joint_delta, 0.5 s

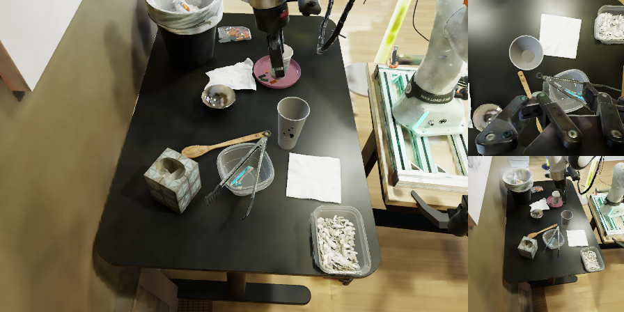R joints 6 -2 9 -117 8 104 8, 459 158 379, -25 8 -97, -5 99 10, 51. Camera 493 859 964, 6 -58 -81, -99 -12 1

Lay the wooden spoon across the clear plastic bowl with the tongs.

R515675508641412468431499
